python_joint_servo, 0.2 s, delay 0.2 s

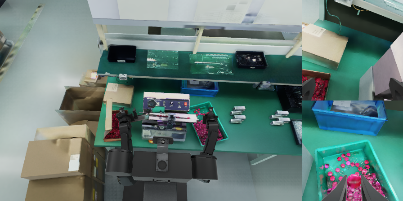R joints -7 12 -21 -99 -9 21 54, 470 -355 240, 82 -4 -57, 3 -99 12, 18. L joints -1 2 8 113 14 5 -44, 443 240 280, 93 2 -36, 13 -95 29, 99. Camera -180 45 1502, 51 2 -86, 6 -100 1
right.servo_j([-0.119, 0.209, -0.366, -1.730, -0.165, 0.373, 0.935])
right.gripper.move(0.018)
left.servo_j([-0.010, 0.040, 0.136, 1.975, 0.245, 0.080, -0.763])
left.gripper.move(0.099)

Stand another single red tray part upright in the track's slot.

right.servo_j([0.060, 0.105, -0.377, -1.989, -0.048, 0.374, 0.508])
right.gripper.move(0.014)
left.servo_j([-0.009, 0.036, 0.139, 1.977, 0.249, 0.079, -0.766])
